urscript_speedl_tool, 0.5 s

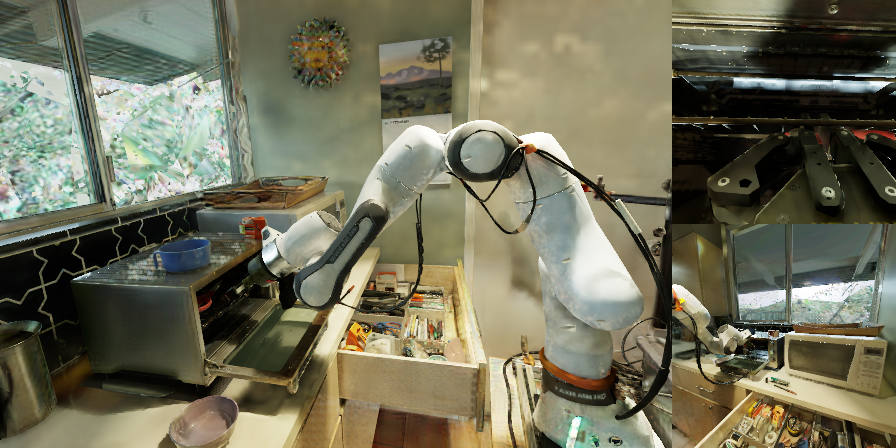R -292 360 817, -79 58 19, -22 2 -97, 14. Camera 508, -1 22 98, 100 5 0

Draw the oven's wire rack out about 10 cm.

speedl(in_tool([0.000, 0.000, 0.000, 0.00, 0.00, 0.00]), a=5)
rq_move(254)
